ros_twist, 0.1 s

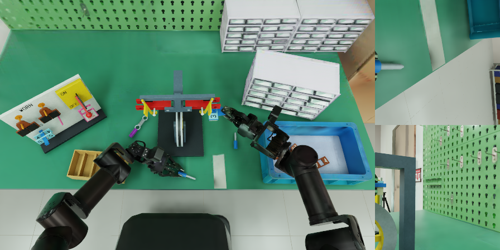R 560 -148 221, 60 80 0, 0 0 -100, 5. L 380 21 19, -27 -84 -47, -95 31 -1, 14. Camera 138 -19 990, 43 1 -90, 2 -100 0

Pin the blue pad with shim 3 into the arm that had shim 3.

right_twist: {linear: {x: 0.000, y: 0.000, z: 0.000}, angular: {x: 0.00, y: 0.00, z: 0.00}}
right_gripper: {position: 0.000}
left_twist: {linear: {x: -0.002, y: 0.000, z: 0.086}, angular: {x: 0.00, y: 0.00, z: 0.00}}
left_gripper: {position: 0.000}
